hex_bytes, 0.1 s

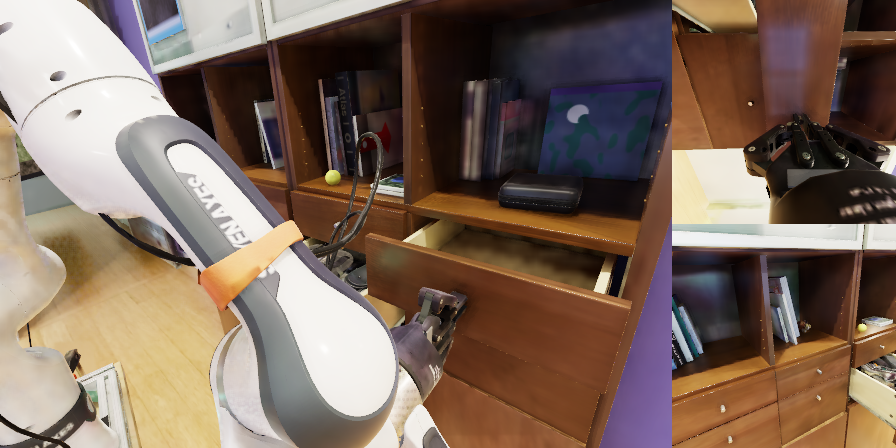R 142 290 383, 67 0 74, 2 -100 -2, 13. Camera 571, -3 37 93, 100 9 0

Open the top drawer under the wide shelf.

7FF800808800800800FFF
